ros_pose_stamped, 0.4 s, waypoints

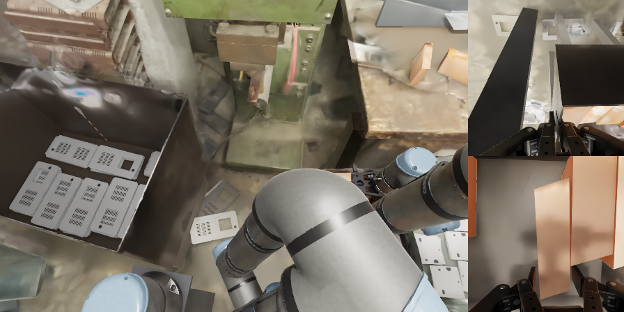R 408 -261 -134, 1 5 -100, 99 16 2, 53. L 94 -191 -98, 11 -64 -76, 99 17 0, 6. Camera 60 57 762, 45 14 -88, 18 -98 -7
right_pose: {position: {x: 0.4079, y: -0.2607, z: -0.1337}, orientation: {x: -0.646, y: -0.762, z: -0.024, w: 0.012}}
right_gripper: {position: 0.0530}
left_pose: {position: {x: 0.0943, y: -0.1910, z: -0.0982}, orientation: {x: 0.606, y: 0.717, z: -0.223, w: 0.262}}
left_gripper: {position: 0.0057}

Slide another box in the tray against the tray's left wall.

right_pose: {position: {x: 0.4089, y: -0.3077, z: -0.1339}, orientation: {x: -0.646, y: -0.763, z: -0.019, w: 0.015}}
right_gripper: {position: 0.0529}
left_pose: {position: {x: 0.0941, y: -0.1912, z: -0.0982}, orientation: {x: 0.606, y: 0.717, z: -0.223, w: 0.262}}
left_gripper: {position: 0.0000}
